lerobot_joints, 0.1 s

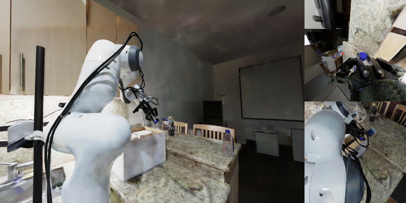R joints 24 17 18 -100 -42 97 44, 541 251 368, 22 -59 -78, -12 77 -62, 30. Camera -84 -341 502, 70 71 3, 71 -70 -4
{"j1.pos": 23.9, "j2.pos": 17.0, "j3.pos": 17.9, "j4.pos": -100.0, "j5.pos": -41.6, "j6.pos": 97.4, "j7.pos": 44.3, "grip.pos": 34}

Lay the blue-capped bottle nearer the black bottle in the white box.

{"j1.pos": 26.9, "j2.pos": 17.3, "j3.pos": 18.8, "j4.pos": -100.9, "j5.pos": -38.7, "j6.pos": 99.5, "j7.pos": 59.6, "grip.pos": 0}
